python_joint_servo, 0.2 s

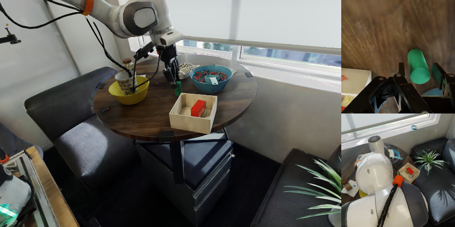R joints 9 26 -20 -104 0 134 51, 662 -121 57, 7 -14 -99, 87 50 -2, 45. Camera 214 -579 393, 52 60 -61, 69 -71 -12
arm.servo_j([0.165, 0.448, -0.345, -1.808, 0.003, 2.343, 0.899])
arm.gripper.move(0.045)

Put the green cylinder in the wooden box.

arm.servo_j([0.164, 0.455, -0.344, -1.817, 0.003, 2.378, 0.895])
arm.gripper.move(0.004)
